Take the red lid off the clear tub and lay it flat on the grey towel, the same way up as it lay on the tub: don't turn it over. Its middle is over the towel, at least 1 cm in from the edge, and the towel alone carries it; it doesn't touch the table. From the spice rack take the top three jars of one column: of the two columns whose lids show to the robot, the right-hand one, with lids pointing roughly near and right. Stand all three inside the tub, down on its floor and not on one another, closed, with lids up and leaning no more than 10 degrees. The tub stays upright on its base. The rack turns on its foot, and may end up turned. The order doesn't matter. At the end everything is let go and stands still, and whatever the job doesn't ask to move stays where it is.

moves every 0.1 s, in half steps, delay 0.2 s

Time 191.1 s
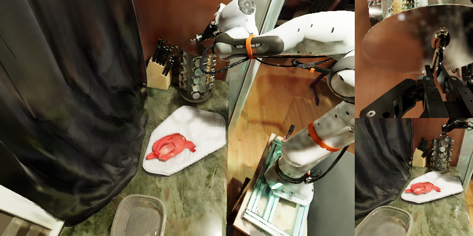C551 R530633483465571561413500450014e622575352

R501500504498552500490
R501500506496554499490
R499500506496550499490
R499500508496546499490
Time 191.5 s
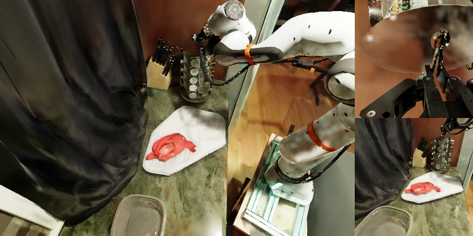C551 R530633483477570568405500468014e620575351

R499500508496538499490
R496500509498530500490
R496498509498520500490
R496498509498514500490
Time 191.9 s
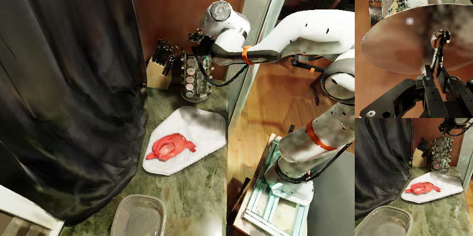C551 R531633483492570571401500489014e618575353

R496498509498510500490
R496498509498510500490
R496498509498510500490
R496498509500508500490
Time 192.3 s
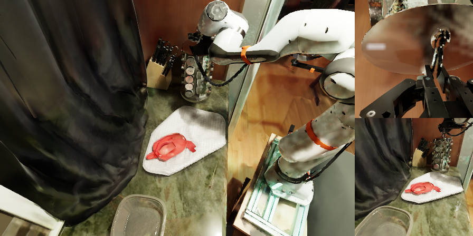C551 R531633483495571571400500493014e618576353

R496498509
R496498509
R496498509
R497498507
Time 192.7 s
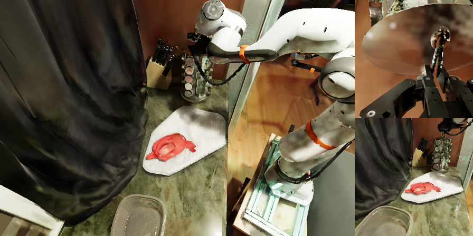C551 R531633484499571570400500498014e617576355

R497500506
R499500506
R499500504
hold
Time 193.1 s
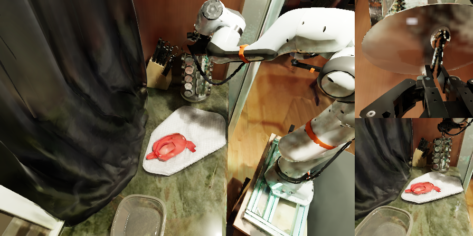C551 R530633484499571570400500498014e617576355

hold
R500500502500498500540
R500498502500498500540
R500498502500498500540
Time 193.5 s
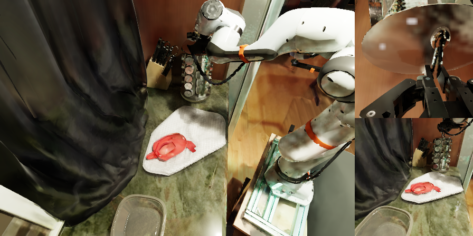C551 R530633484499571570400500498015e617576356

R499498496500498500533
R499484484500498498524
R501470474500500498515
R506446458498498498506
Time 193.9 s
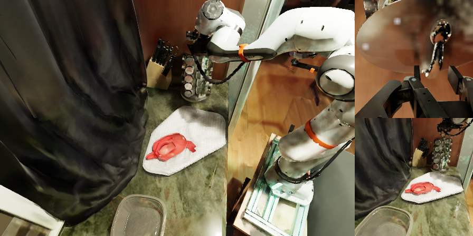C551 R530633486498571571400499497048e616576356

R511428443497496495500
R527434434491480492500
R544448431488466488500
R566474433485448483500
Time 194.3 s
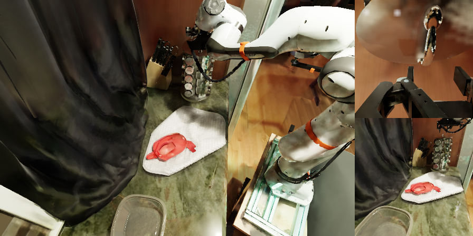C551 R529627485496570572400498496059e617576355

R582496434483434481500
R588510435481422482500
R588516433481416482500
R584516430481412484500
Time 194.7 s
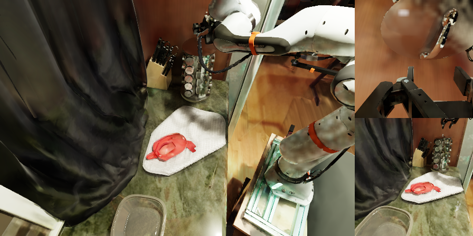C551 R536620478484576563405506470059e623575346

R579518425479410484500
R576518423478408486500
R570516422478408488500
R565524425482408499500
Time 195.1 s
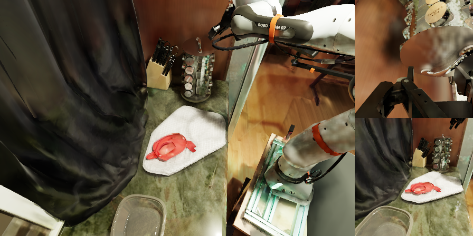C551 R549622474469583547426510433059e632575343

R560526432486408510500
R547540444496418534500
R535552454502430555500
R517566463506454574500
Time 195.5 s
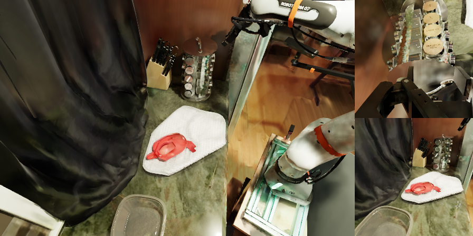C551 R561626468457587525462507408059e640575343

R502570468510472585500
R489568473514488590500
R481564474514498590500
R479554474511502581500
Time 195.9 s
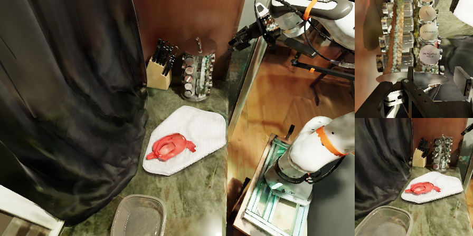C551 R566635468427567515482502402059e648577346

R481542474509502571500
R480526476506500554500
R482512478504500542500
R480498476501498529500
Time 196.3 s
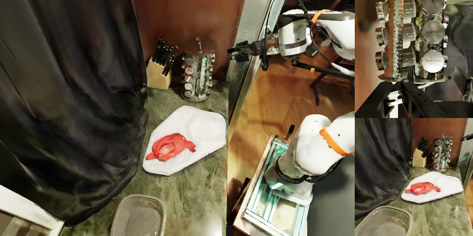C551 R566644469409538519480502402059e656579350

R481490474500496522500
R481488474499496518500
R482488474499496516500
R485490473499494514500
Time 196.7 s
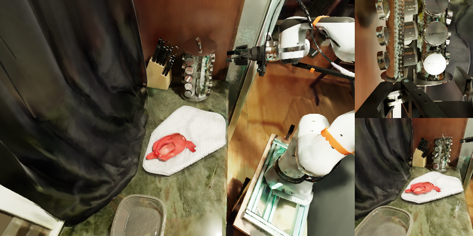C551 R565646470406526522478502403059e660580354

R485492473497494514500
R488494475498496512500
R493494482498498510500
R496496489
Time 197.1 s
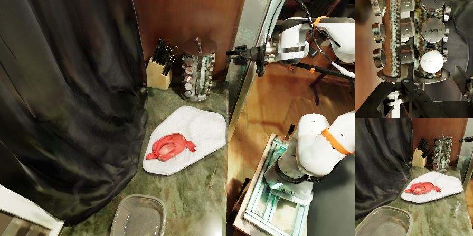C551 R564646468405523521479501402059e661581354

R499496496
hold
hold
R499504504
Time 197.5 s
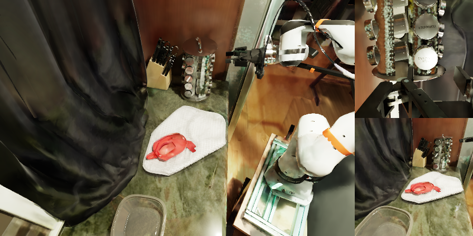C551 R563645466404519520479499402059e663582353

R499504504
R499504504
R499504504
R499504504
R499504504
R499504504
R499502504
hold
R499498504
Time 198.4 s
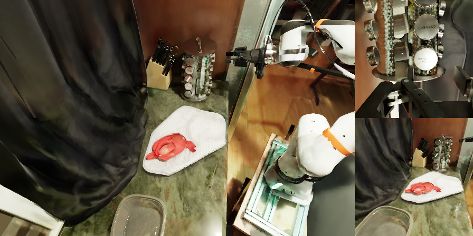C551 R563645466404520520479499402059e663582353

R501496504
R500496502
hold
hold
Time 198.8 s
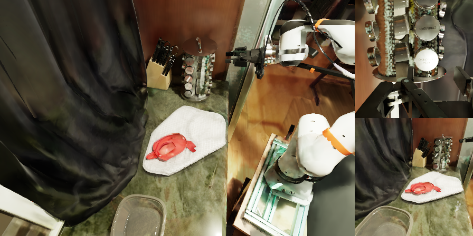C551 R563645466404520520479499402059e663582354

hold
hold
R487502504500498500512
R477504506500498500512
R457510512500498498509
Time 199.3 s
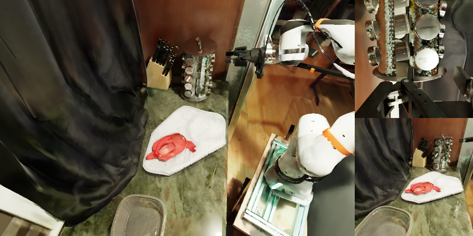C551 R563645466404520520479499402060e662582354

R444516518
R441520521
R445522522
R455522522
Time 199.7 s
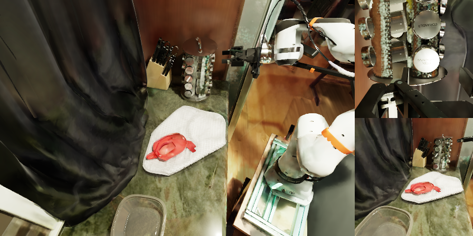C551 R557645467404519519481499402071e659581357

R461518521
R472514517
R479512514
R492510513
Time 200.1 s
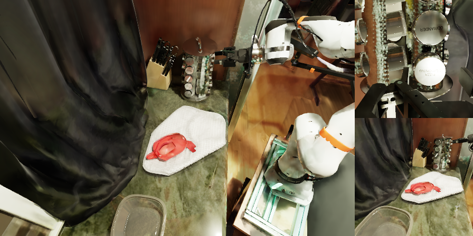C551 R549647469404520518481499402071e653579361

R500508510
R505506507
R505504505
R506502503
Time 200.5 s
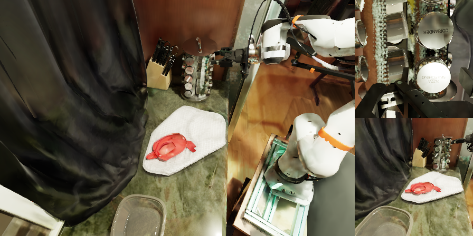C551 R546648470404521519481500402071e649578363

R504502503
hold
hold
hold
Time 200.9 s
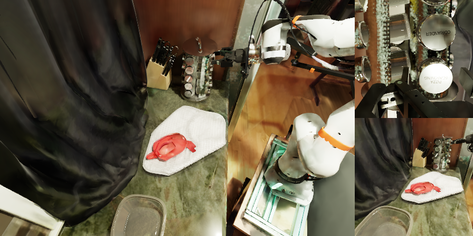C551 R547648470404521519480500402071e649578363

hold
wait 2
R500498500500500502460
R500498500500500502460
R500500498500500500460
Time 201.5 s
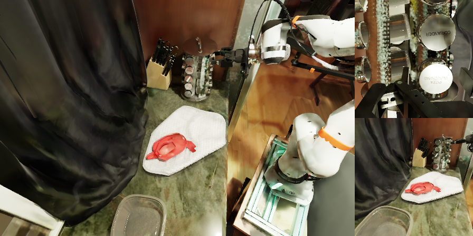C551 R547648470404521519480500402071e649578363

R500500498500500500460
R500500498500500500460
R500500498500500500460
R500500498500500500460
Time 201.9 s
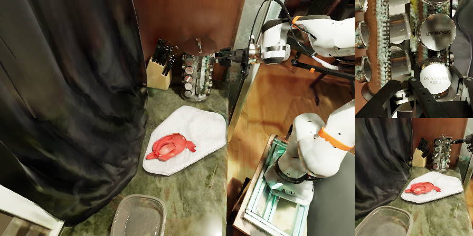C551 R547648470404520519480500402044e649578363

R500500498500500500460
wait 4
R511498496
R522496494
R536492491
R551490487
R562488483
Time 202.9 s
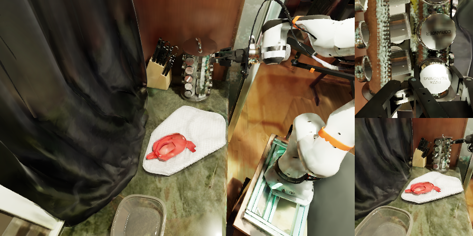C551 R547648471404520519480500402044e650578363

R565486480
R566486476
R563486469
R563484459
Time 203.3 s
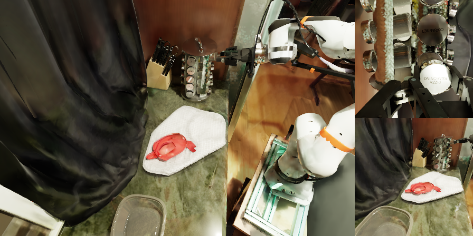C551 R555647470404520520480502402044e655580360

R564484453496496499490
R550488428494490491490
R536492405493484482490
R503500368494472468490
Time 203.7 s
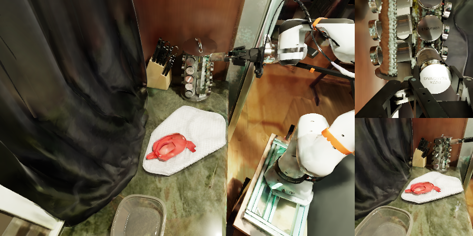C551 R564645467404521520480502402044e662581354

R477506343496464457490
R447514329500460447490
R429520328503458443490
R410526339505460444490
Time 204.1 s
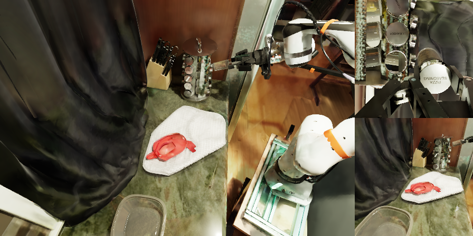C551 R564646450407536505496503400044e665583343

R400530351508460445490
R389532367510464447490
R380532380514464450490
R373532386513466454490
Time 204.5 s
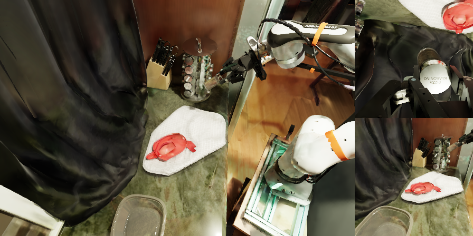C551 R551648427419557489518506402044e664583336

R369530394515468454490
R367528395516470456490
R367528395518472457490
R368526392520474459490
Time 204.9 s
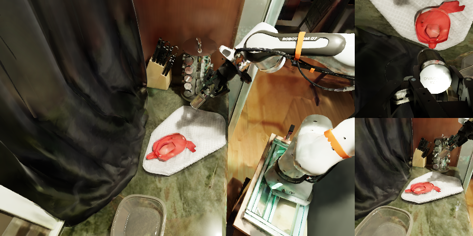C551 R531654403440577477542506410044e655579339

R371524386520476461490
R374522381519478465490
R379522375519480465490
R384520370518482467490
